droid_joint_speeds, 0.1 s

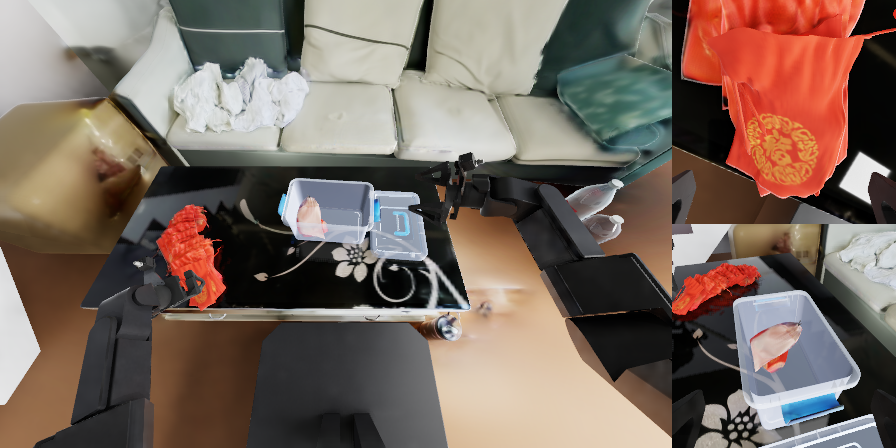R joints -19 32 13 -77 -37 67 20, 543 -166 289, 31 91 -29, 95 -33 0, 99. L joints -16 -17 28 87 32 -2 -62, 357 456 84, 37 2 -93, 45 -88 16, 99. Torso joints 140. Base. Camera 217 27 696, 50 1 -86, 0 -100 -1

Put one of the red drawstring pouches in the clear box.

[0.00, 0.00, 0.00, 0.00, 0.00, 0.00, 0.00, 0.01, 0.07, 0.00, -0.05, -0.15, -0.02, -0.03, 0.09, 0.01, 0.000, 0.000, 0.000, 0.00]
